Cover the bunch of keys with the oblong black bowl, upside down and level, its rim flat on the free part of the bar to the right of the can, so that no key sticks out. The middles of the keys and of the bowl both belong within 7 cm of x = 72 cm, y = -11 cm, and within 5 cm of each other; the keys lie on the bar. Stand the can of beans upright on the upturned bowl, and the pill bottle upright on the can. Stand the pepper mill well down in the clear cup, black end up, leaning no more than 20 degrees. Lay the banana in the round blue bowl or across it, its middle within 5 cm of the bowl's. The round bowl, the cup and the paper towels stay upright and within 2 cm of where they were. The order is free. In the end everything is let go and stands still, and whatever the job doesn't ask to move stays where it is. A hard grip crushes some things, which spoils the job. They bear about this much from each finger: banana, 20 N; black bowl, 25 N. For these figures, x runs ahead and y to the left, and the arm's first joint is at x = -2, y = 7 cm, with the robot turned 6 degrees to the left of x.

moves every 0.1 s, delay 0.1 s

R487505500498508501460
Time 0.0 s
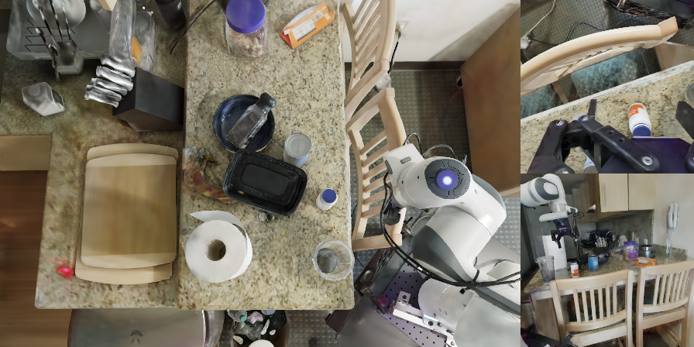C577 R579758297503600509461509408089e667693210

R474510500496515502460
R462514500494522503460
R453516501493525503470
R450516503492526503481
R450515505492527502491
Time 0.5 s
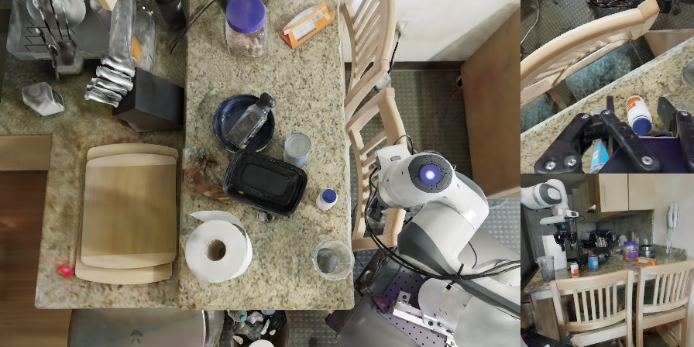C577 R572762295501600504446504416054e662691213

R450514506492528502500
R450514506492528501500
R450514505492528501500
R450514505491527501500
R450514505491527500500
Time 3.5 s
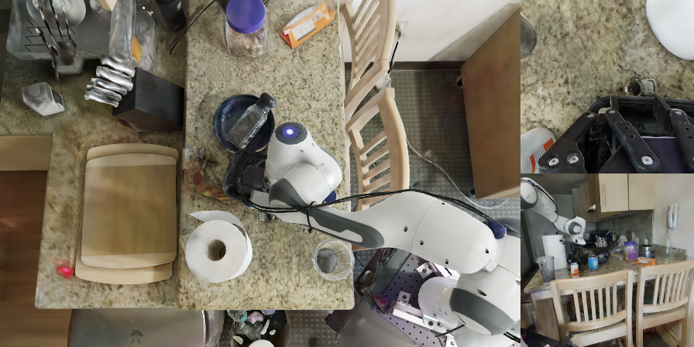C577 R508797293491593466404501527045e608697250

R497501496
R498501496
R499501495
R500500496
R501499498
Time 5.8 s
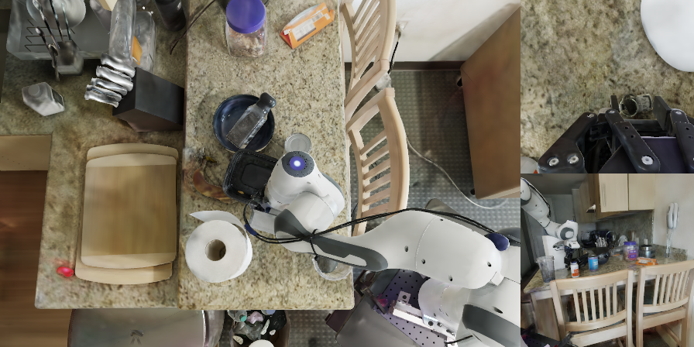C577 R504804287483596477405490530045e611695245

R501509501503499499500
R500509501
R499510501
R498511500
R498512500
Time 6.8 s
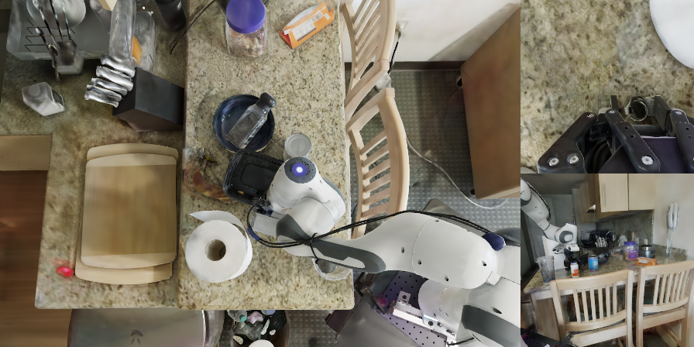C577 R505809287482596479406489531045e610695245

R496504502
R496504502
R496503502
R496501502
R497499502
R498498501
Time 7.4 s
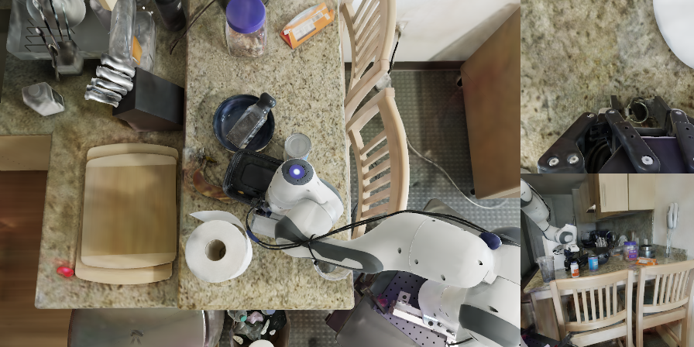C577 R505810287483597480405490529045e609695245

R499498500
hold
hold
hold
hold
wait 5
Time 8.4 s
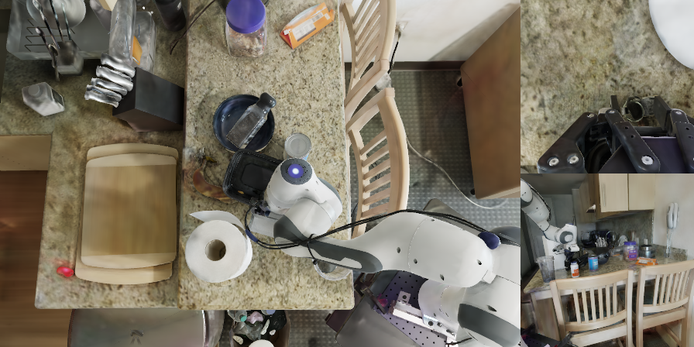C577 R504810288483597480405490529045e609696245

hold
hold
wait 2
R500499501500500500464
R500499501500500500464
R500499501500500500467
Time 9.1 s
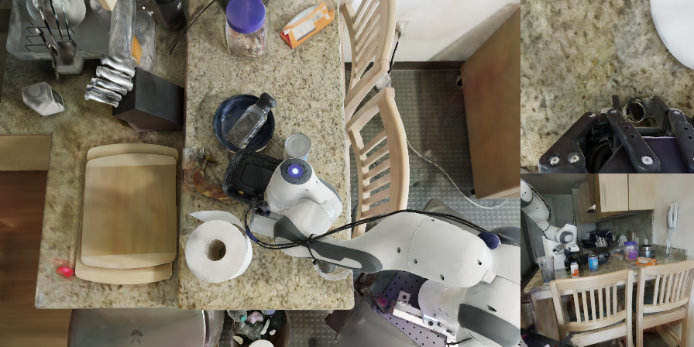C577 R504810287484597480405490529043e609696245

R500499501500500500478
R501500500500500500488
R501501500500500500490
R501501501500500500490
R501501501500500500490
R499498494498501503490
R496495487496501505490
R494493479493502508490
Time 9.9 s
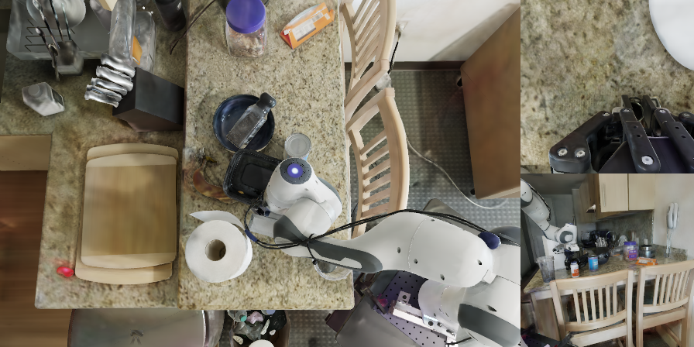C577 R504809287483596479405490530020e609695245

R493491473492502510490
R493489468492501512490
R494489466493501513490
R496481470494503512490
R499473474496504511490
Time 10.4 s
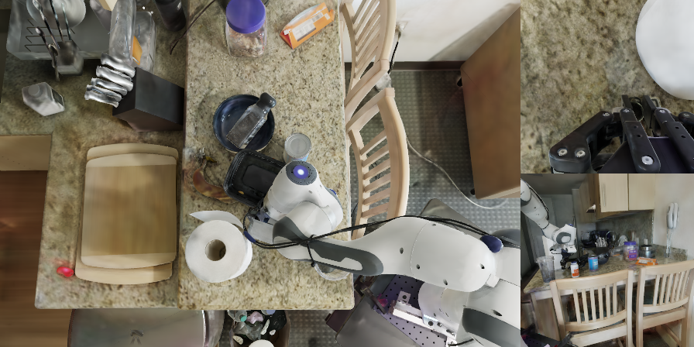C577 R500807277474592470407485534019e610694243

R503455485498506509490
R506440494500508507490
R508450498500507505490
R509466497500505503490
R510485497499503502490
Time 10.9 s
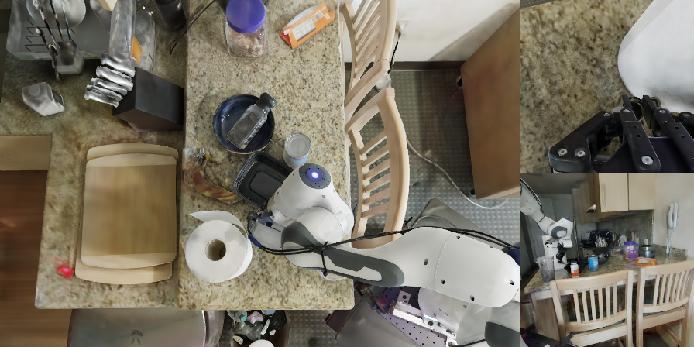C577 R498792273465589470411479540019e617691239

R509498498
R507502499
R506501499
R504498499
R502496499
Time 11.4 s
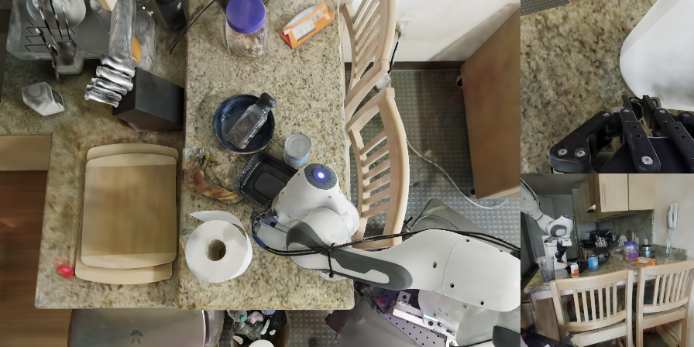C577 R500791273465589469411479542019e620690237

R501496499
R500497499
hold
hold
R498502501
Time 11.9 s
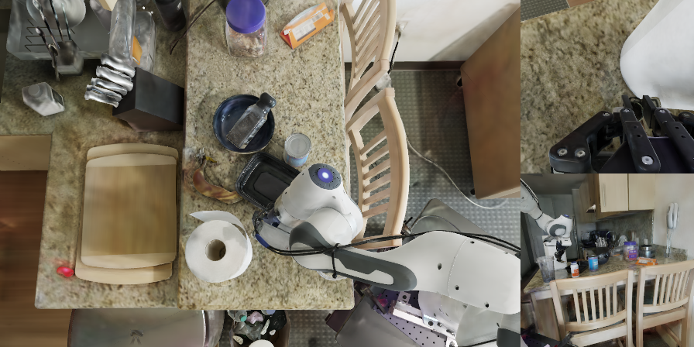C577 R501790272464588469412479543019e622690236

R498502501
R497501501
R497501501
R498501501
R498501501
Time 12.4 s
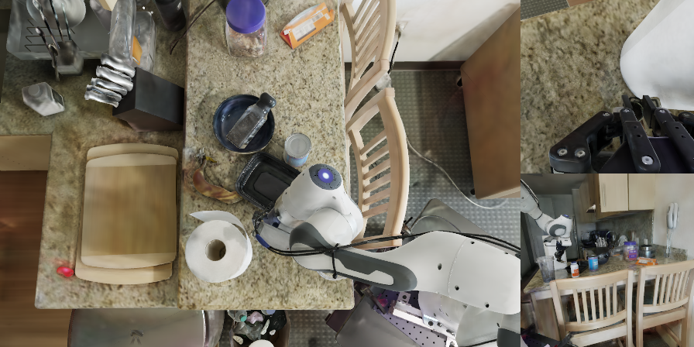C577 R500790272463588469412478542019e622690236

R498501501
R499502501
R504484515501501499490
R509466530501502498490
R513454545502504498490
R519447554502504496490
R520455554502505495490
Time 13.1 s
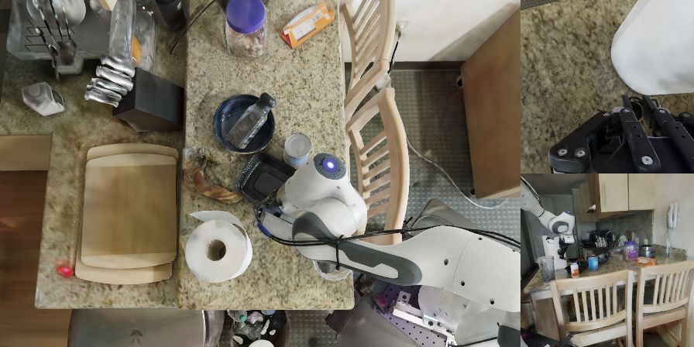C577 R502783281462588472413476543019e623689237

R518467550501505494490
R516477546501506494490
R514486545501506493490
R512492547501506493490
R510495550501506493490
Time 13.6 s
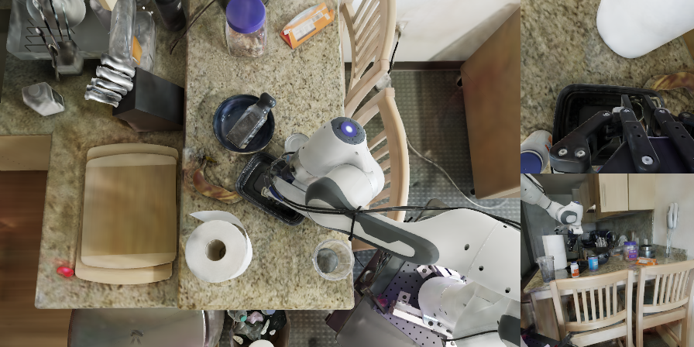C577 R508772299461589477416475548019e625689239

R507498540500505493490
R507498540500505493490
R508498542500505493490
R509497547501506493490
R509497540500505494490
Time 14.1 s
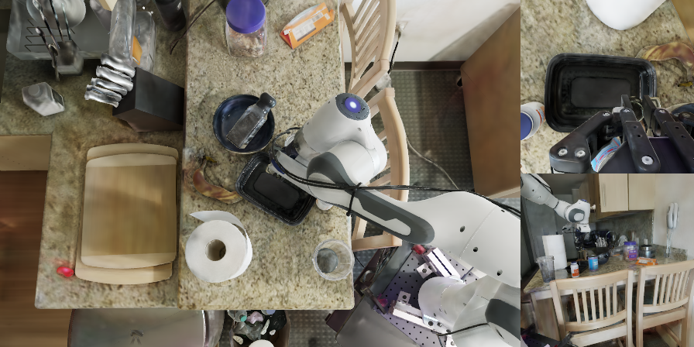C577 R511771314462591481418476552019e622691244

R509497542500505494490
R509497543500505493490
R510497548501506493490
R509498540501505494490
R509499542501505494490
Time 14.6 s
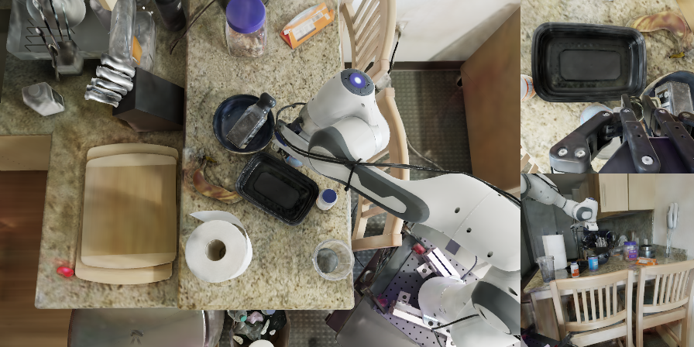C577 R514770329463592485420477556019e618693249

R510500543501506493490
R511500548501506493490
R509500539500505494490
R509503541500505494490
R508506543500505494490
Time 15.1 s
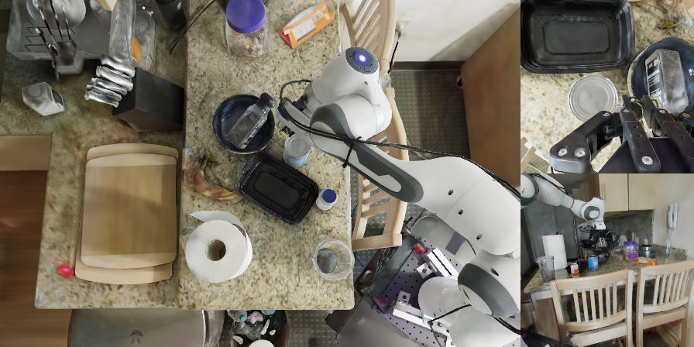C577 R517770344463592489423476560019e615697256

R509509548501505493490
R510514550501505493490
R509518551501505493490
R509520550501505494490
R508524548500504494490
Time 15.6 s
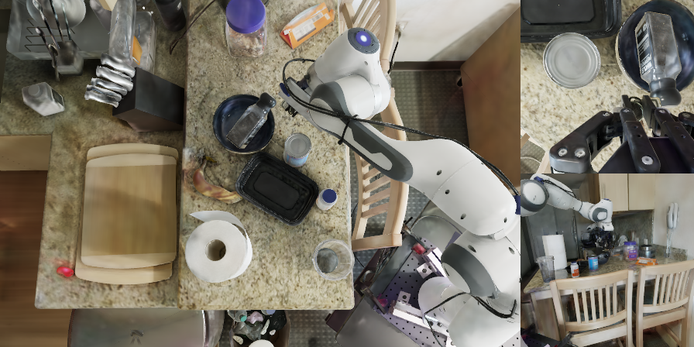C577 R520774360465593493427477564019e611702264

R507527546500504494490
R506529544501503494490
R504522533500502495490
R503523532501501496490
R503524534501501496490
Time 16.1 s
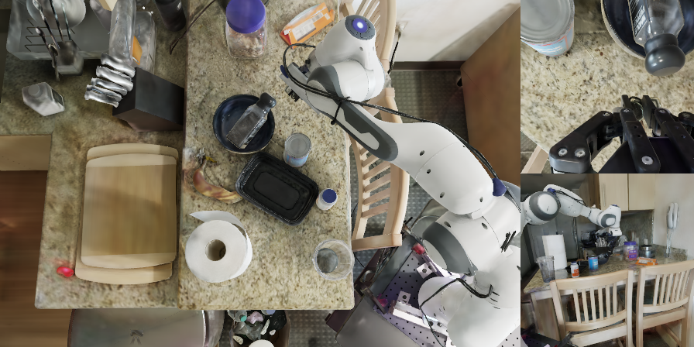C577 R523784374467594496429478567019e606711274

R503528537501502496490
R502523532501501496490
R502528530501501497490
R500529527501501497490
R500529526
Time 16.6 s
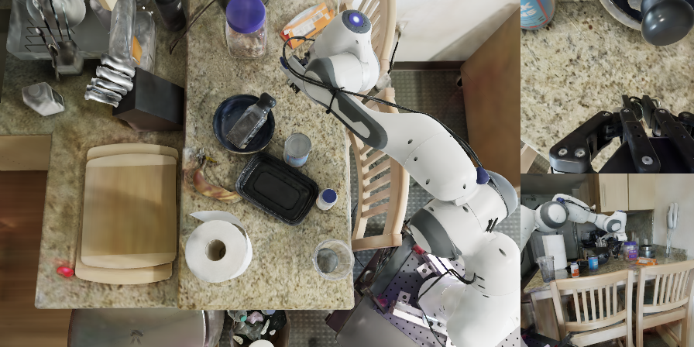C577 R525793384468595497431479569019e604719281

R499523522
R498522517
R497519512
R497517508
R497514507
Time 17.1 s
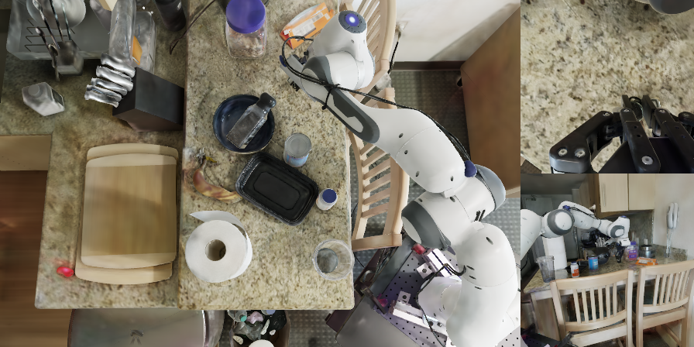C577 R525803390469595497431480570019e602726285

R498512506
R498510505
R498510505
R498510505
R498510504
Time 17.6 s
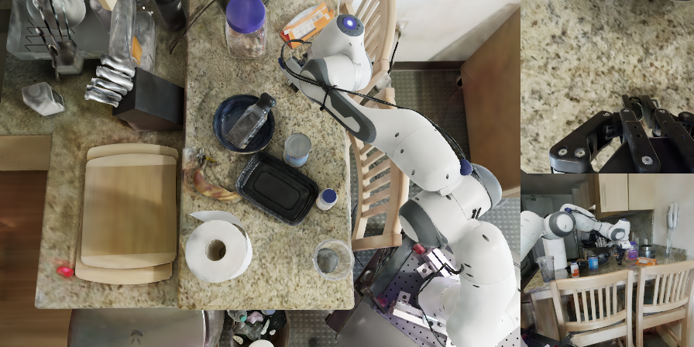C577 R525807391469595498431479569019e602728286

R498507504
R498504503
R498502503
R499501503
R499501503
R499501503
R499501502
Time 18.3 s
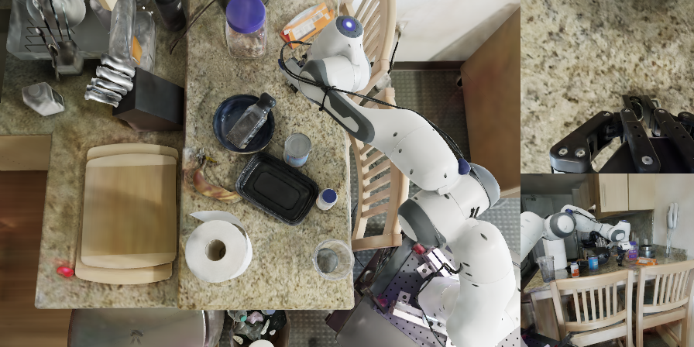C577 R525809391469595498431479569018e601729287

R499502502
R500501501
hold
R502501498
R502501497
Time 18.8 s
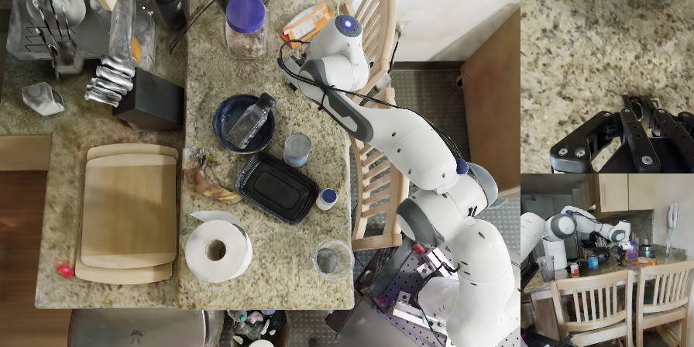C577 R524809393469595499431478569018e601730287

R502501496
R501501497
R501501497
R501501498
R501501499
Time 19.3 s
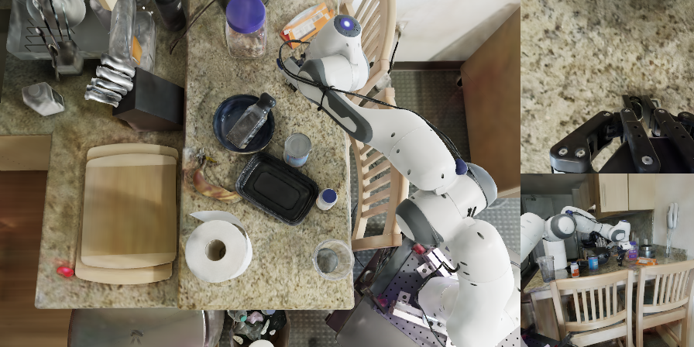C577 R524809392470595498430479569018e601730287

hold
hold
R501501499500501500528
R501501499500501500528
R501501499500501500527
R501499499500501500517
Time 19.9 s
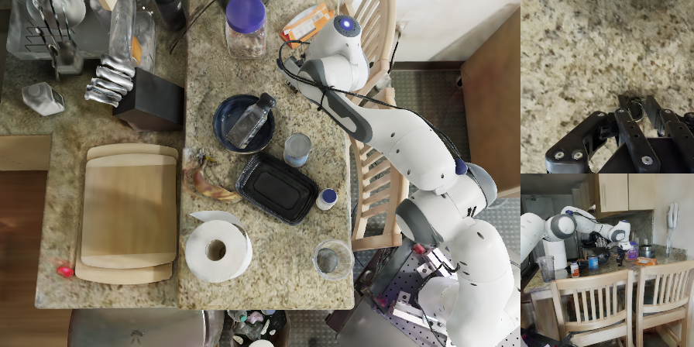C577 R524809392470595498430480569029e600730287

R501498500501501500507
R500497500
R504475498502500500500
R507452497503499499500
R504435489505498499524
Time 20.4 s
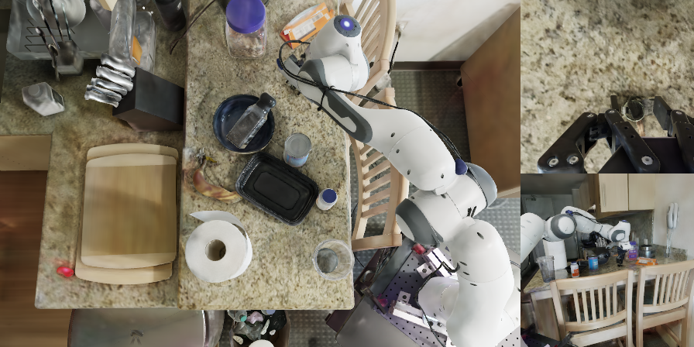C577 R525808392470595499430479569046e601729287

R500426480506497498524
R490428467507496497521
R483435457508495496511
R477449452509494495500
R474460450509494495500
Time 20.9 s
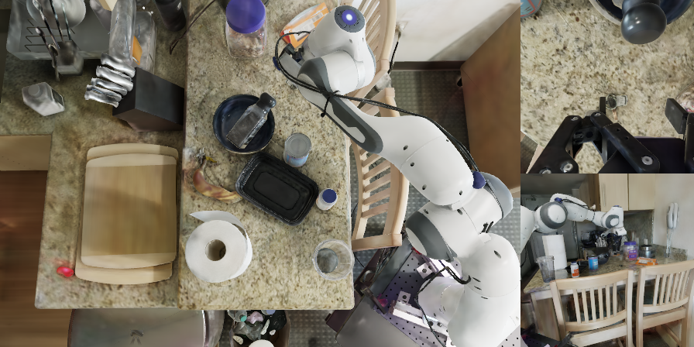C577 R520782386472596507426474563070e602718278

R478479461508496496500
R483494473506498498500
R489504485505499499500
R494507492504500499500
R495506495504500499500
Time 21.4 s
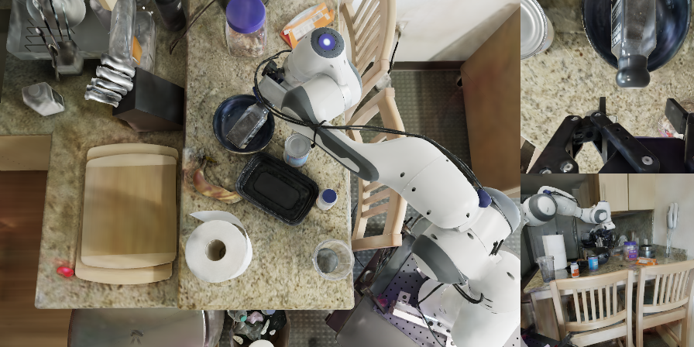C577 R511776373475596512422473556070e600711269

R495502495503500500500
R493500495503500500500
R493499495503500500500
R493499495503500500500
R494498496503500500500
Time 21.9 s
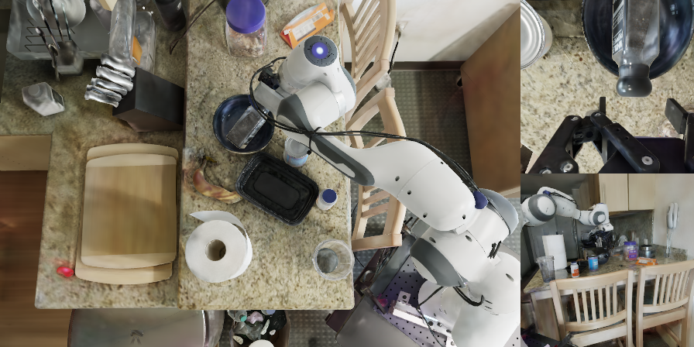C577 R509778371476596513421473555070e599711268

R497498498
R498497499
R500497500
R500496501
R500496500
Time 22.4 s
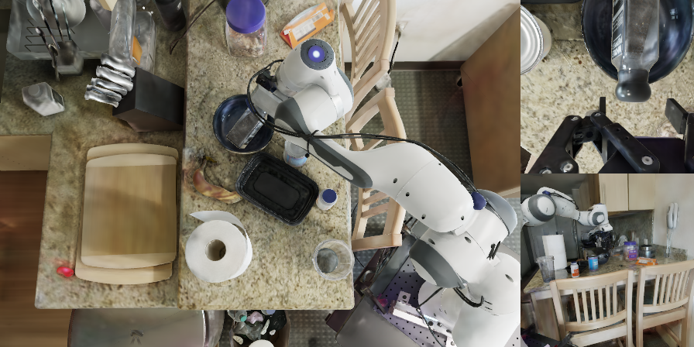C577 R508778370476596513421473555070e599711267

R500497499
R500498499
hold
hold
hold
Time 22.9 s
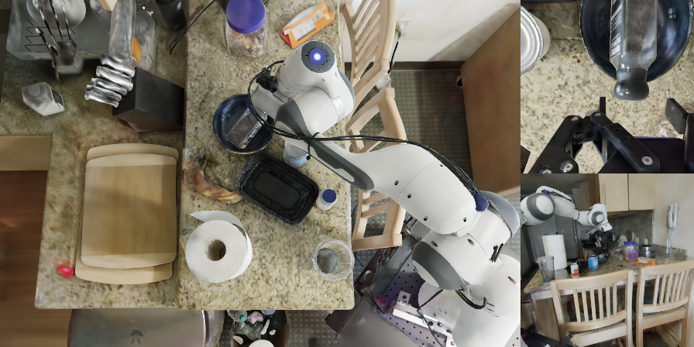C577 R508777370476596515421472555070e599710266

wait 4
R495512504
R492521507
R490528509
R489530510
R488527509
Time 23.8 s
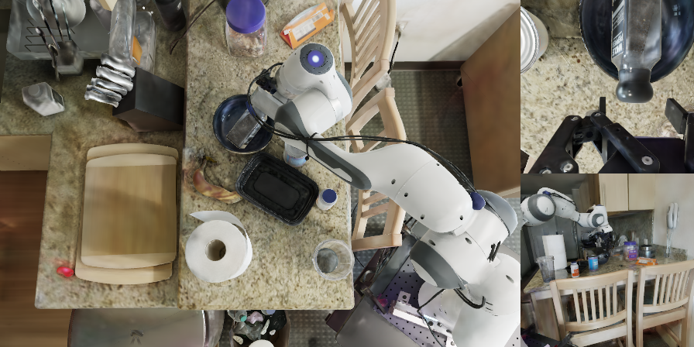C577 R507782371477596516421472555070e599711267

R488522507
R489517506
R489513505
R490512505
R490511505
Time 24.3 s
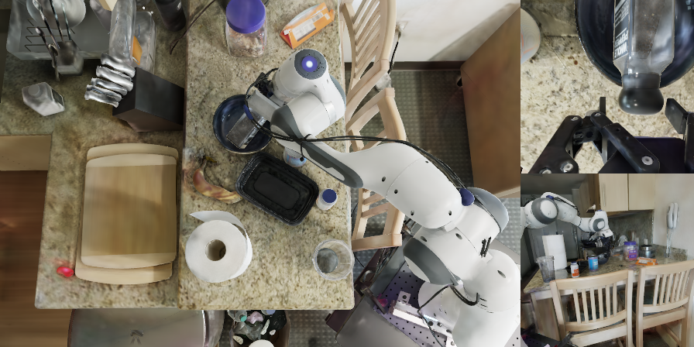C577 R506789372478596516421473555070e597714269

R489512505
R489511505
R490509504
R491506504
R491504504
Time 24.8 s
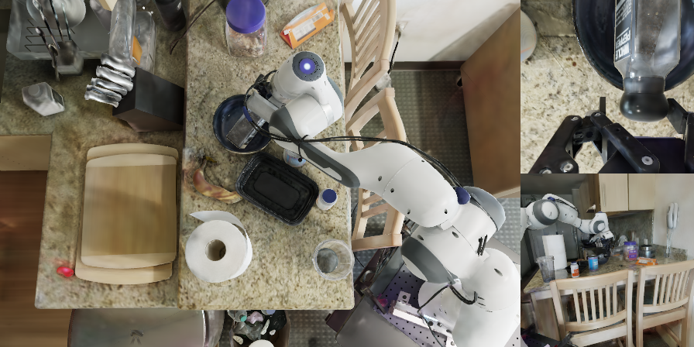C577 R505792373478596516421473555070e596715269

R491502504
R491502504
R492502504
R493502504
R496501503
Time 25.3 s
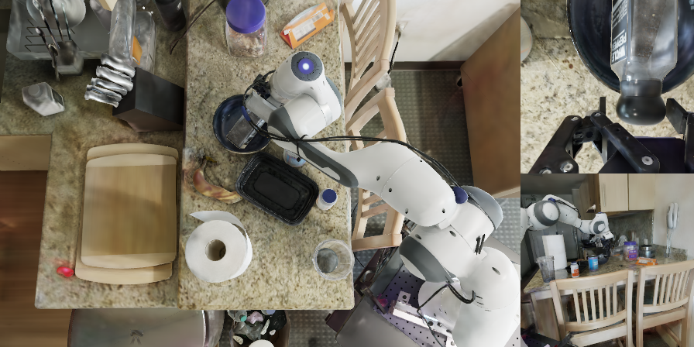C577 R504792373477596516421472555070e595716270

R499500502
hold
R502499499
R502499498
R502499497
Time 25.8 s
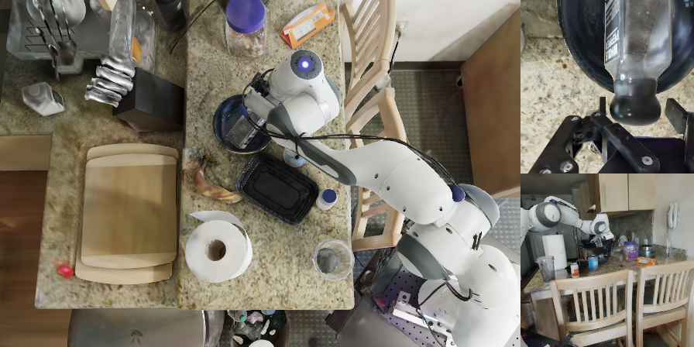C577 R503793375476596516422471555070e595717271

R502500497
R502500497
R502500497
R502500498
R502499498
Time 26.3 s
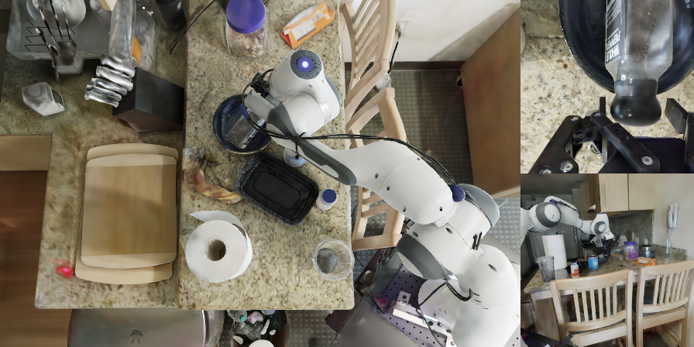C577 R503793374476596516421471555070e595717271

R501499498
R501499499
R501499499
R501498499500501500461
R501498499500501500461
R501498499500501500465
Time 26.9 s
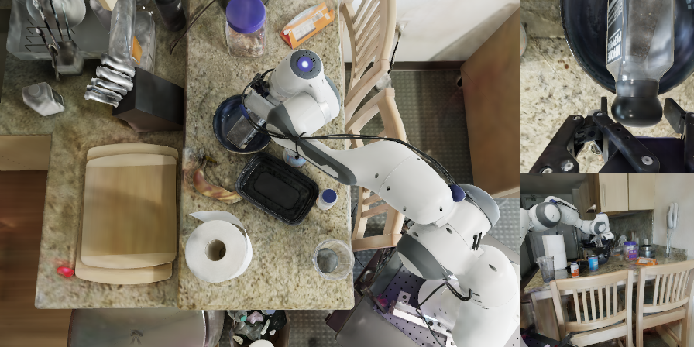C577 R503793374476596515421472555062e595717271

R501499499500501500475
R501500499500501500486
R501500499500501500486
R504477497501500500486
R506454494502499500490
